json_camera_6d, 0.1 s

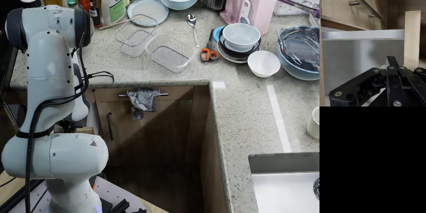R -348 80 1578, 24 30 93, 4 95 -32, 0. Camera 1137, 0 -59 -81
{"arm": {"position": [-0.348, 0.080, 1.578], "rotation": [0.971, -0.110, -0.211, 0.039, 0.948, -0.316], "gripper": 0.000}}

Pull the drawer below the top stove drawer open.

{"arm": {"position": [-0.346, 0.111, 1.561], "rotation": [0.970, -0.150, -0.190, 0.049, 0.890, -0.454], "gripper": 0.000}}
